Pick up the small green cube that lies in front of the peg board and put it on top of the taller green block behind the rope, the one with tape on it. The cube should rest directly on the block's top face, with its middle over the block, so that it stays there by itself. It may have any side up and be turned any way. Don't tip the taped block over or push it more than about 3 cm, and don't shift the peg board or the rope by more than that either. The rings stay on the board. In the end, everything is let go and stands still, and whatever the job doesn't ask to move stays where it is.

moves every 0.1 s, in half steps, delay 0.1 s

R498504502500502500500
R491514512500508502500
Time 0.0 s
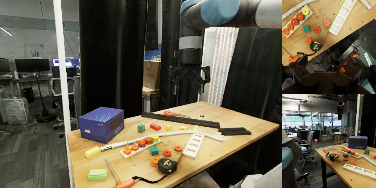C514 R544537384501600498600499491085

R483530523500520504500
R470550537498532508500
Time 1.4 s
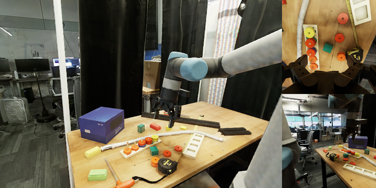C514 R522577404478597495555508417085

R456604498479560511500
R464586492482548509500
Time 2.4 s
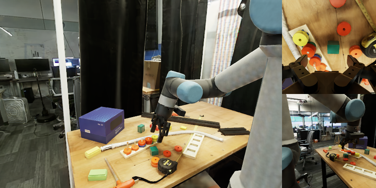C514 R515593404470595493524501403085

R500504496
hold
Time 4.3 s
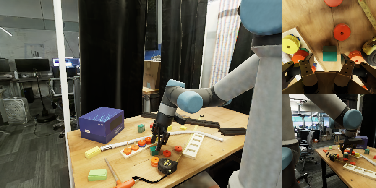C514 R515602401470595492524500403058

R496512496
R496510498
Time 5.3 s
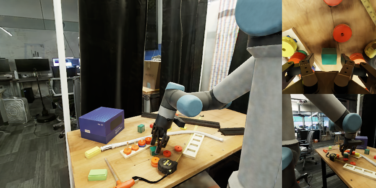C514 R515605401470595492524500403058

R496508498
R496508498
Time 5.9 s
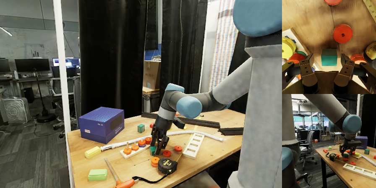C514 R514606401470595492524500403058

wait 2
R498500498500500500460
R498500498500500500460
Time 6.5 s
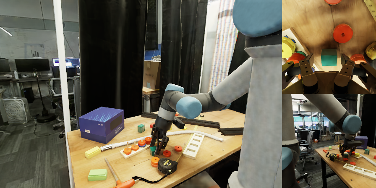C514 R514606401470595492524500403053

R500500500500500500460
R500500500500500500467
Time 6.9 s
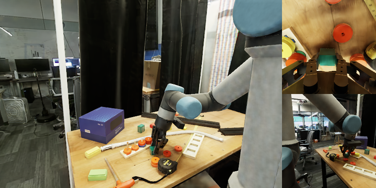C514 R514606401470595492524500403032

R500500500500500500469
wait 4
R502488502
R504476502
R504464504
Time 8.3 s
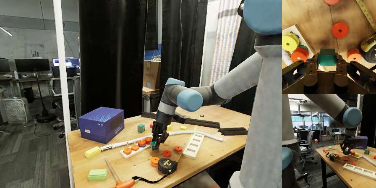C514 R515599401470595492524499403031

R495446512
R493444512
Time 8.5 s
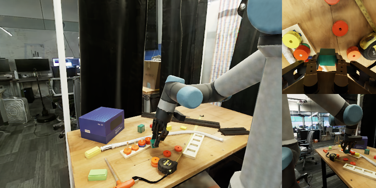C514 R514597401470595492524499403031

R493446512
R493458510
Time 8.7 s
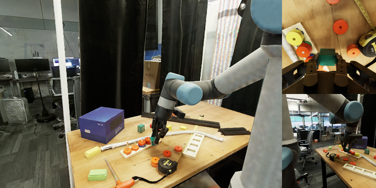C514 R514594402470595492524499403031

R496470508
R498480506
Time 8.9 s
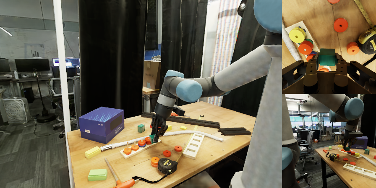C514 R514591402470595492524499403032

R498486504
R498490504
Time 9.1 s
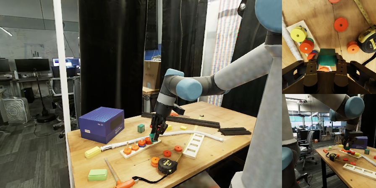C514 R514590402470595492524499403032

R498492504
R500494502
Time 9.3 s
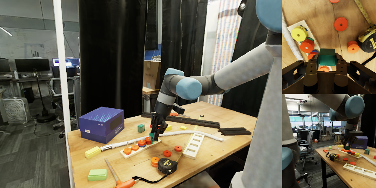C514 R514590402470595492524499403032

hold
hold
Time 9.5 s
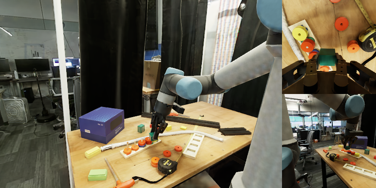C514 R513589403470595492524500403032

hold
hold
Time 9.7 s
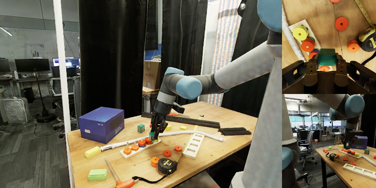C514 R513589403470595492524500403032

hold
R495500514
R479492549
R457484600
R430480655
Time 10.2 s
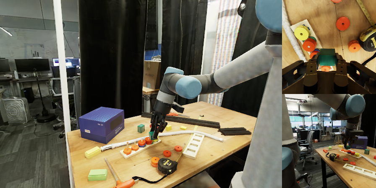C514 R513588405470595493524500403032

R408482698
R392492721
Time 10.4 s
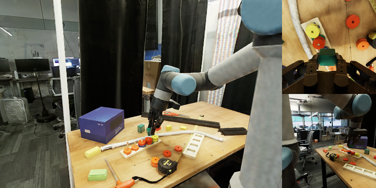C514 R509587413469595493524500403032

R386506722
R394518701
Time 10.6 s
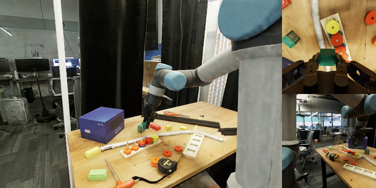C514 R503585426469595493524500403032

R414524656
R441522603
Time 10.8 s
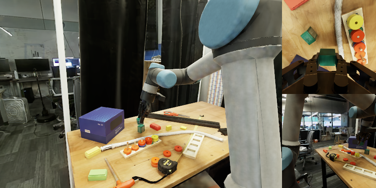C514 R497586439469595493524500403032

R463518560
R480512529
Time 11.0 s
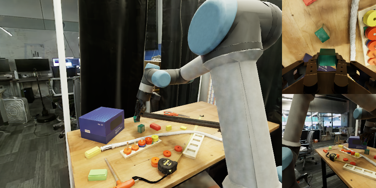C514 R492587446469595493524500403032

R489510513
R496508506
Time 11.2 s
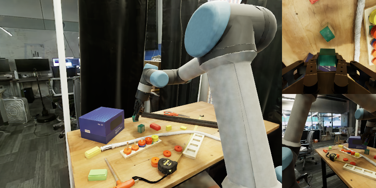C514 R491587449469595493524500403032

R498508502
R498506500
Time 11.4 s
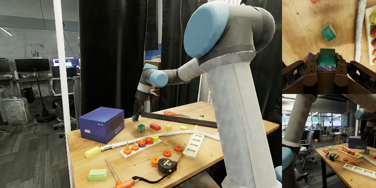C514 R491588449469595493524500403032

R500504500
hold
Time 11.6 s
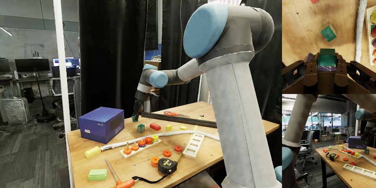C514 R491588449469595492524500403032

hold
hold
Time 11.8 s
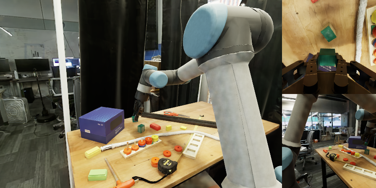C514 R491588449470595492524500403032

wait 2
R506500500
R512502501
R520506503
R528508503
R530508506
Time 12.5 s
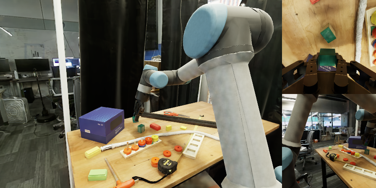C514 R491589449470595492524499403032

R532508506
R530506506
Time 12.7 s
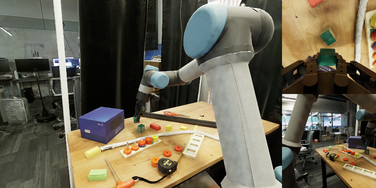C514 R493590449470595492524499403032

R526504505
R522504503
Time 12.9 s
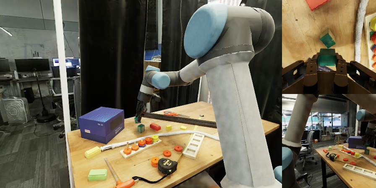C514 R495590450470595492524499403032

R520506503
R518508503
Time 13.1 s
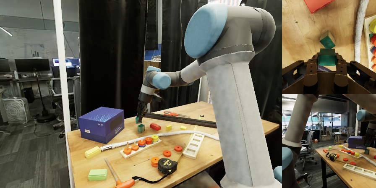C514 R496591450470595492524499403032

R516508503
R514508503
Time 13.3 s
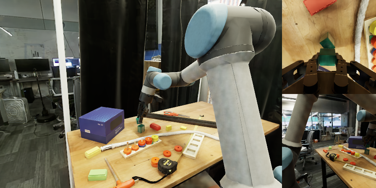C514 R497592450470595492524499403032

R514508503
R512508503
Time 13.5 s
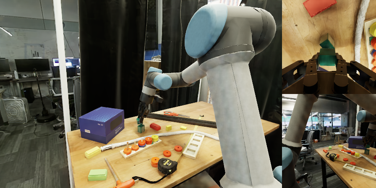C514 R498592450470595492524499403032

R512508503
R512506503
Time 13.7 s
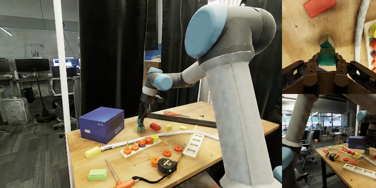C514 R498593450470595492524499403032

R510506503
R510506503
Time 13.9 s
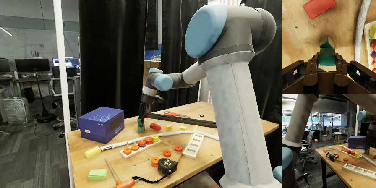C514 R499593450470595492524500403032

R510506501
R508506500
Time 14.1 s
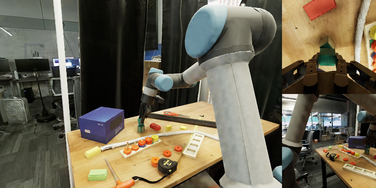C514 R499593450470595492524500403032

R506506500
R506508500
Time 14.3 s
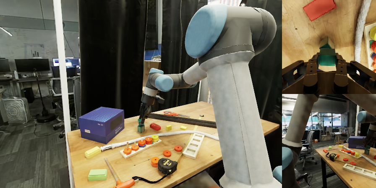C514 R499594450470595492524500403032

R506508500
R506510500
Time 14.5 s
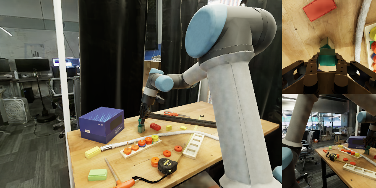C514 R500594450470595492524500403032

R504510500
R504510500
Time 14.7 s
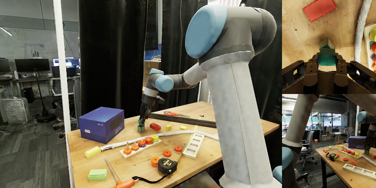C514 R500594451470595492524500403032

R502510500
R502508500
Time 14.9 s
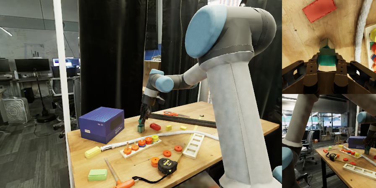C514 R500595451470595492524500403032

R502508500
R502506500
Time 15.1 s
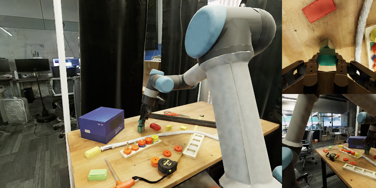C514 R500595451470595492524500403032

R502504500
R502504500
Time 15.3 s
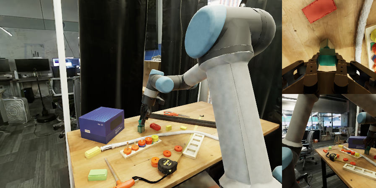C514 R500596451470595492524500403032

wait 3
R500500500500500500540
R500498500500500500540
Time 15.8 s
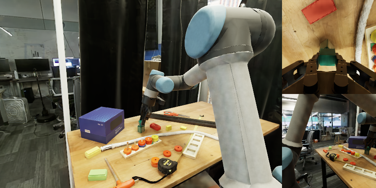C514 R500596451470595492524500403032

R502486500500500500540
R504474502500500500540
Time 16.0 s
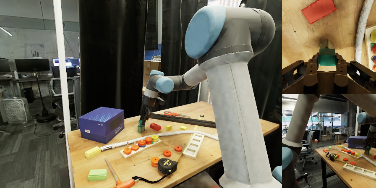C514 R500596451470595492524500403033

R504462502500500500540
R506452504502500500535
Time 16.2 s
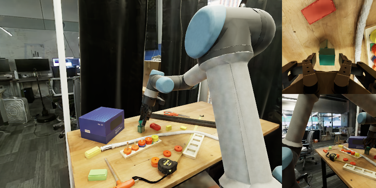C514 R501595450470595492524499403058

R506446504502500500519
R506444504502500500513
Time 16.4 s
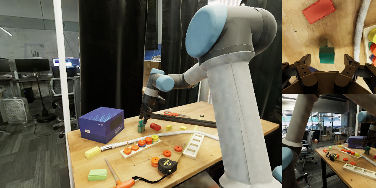C514 R501593450470595492524499403072

R506442504502500500512
R508440504
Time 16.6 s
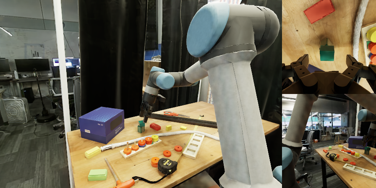C514 R501591451470595492524499403083

R508438504
R508438504
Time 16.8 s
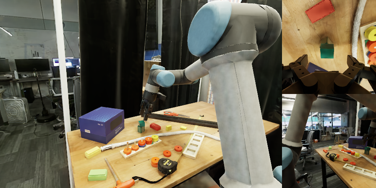C514 R502588451470595492524499403085

R508438504
R508440504
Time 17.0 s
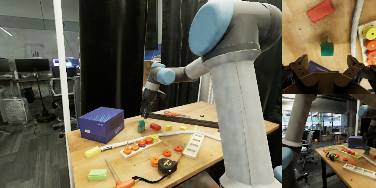C514 R502585451470595492524499403085

R506452504
R504464502
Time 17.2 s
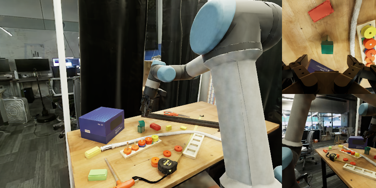C514 R503582451470595492524499403085

R502474502
R500480502
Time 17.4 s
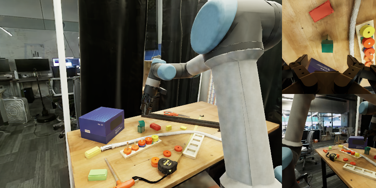C514 R503581451470595492524499403085

R500484502
R500486502
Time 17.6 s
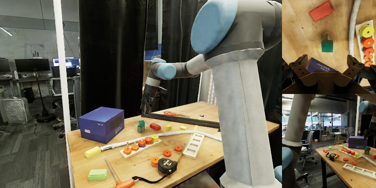C514 R503580451470595492524499403085

R500488502
R500490502
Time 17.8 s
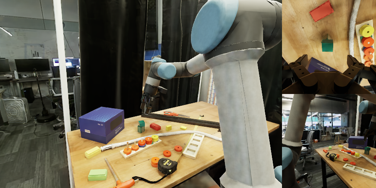C514 R503579451470595492524499403085

R500494500
hold
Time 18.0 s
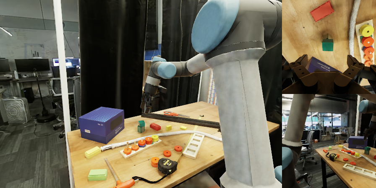C514 R503578451470595492524500403085

hold
hold
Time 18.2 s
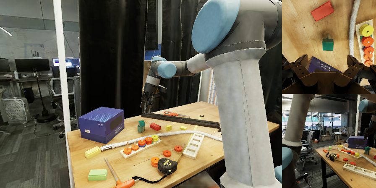C514 R503578451470595493524500403085

hold
hold
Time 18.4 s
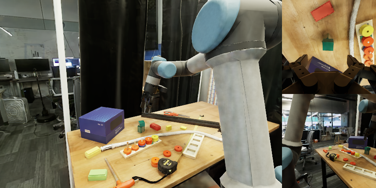C514 R503578451470595493524500403085

hold
hold
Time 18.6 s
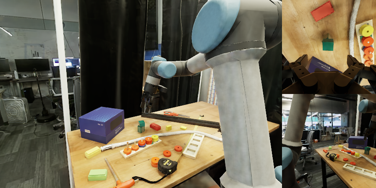C514 R503578451470595493524500403085

hold
hold
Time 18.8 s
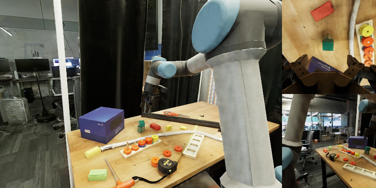C514 R503578451470595493524500403085

hold
hold
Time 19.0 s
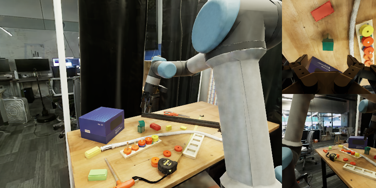C514 R503578451470595493524500403085

hold
hold
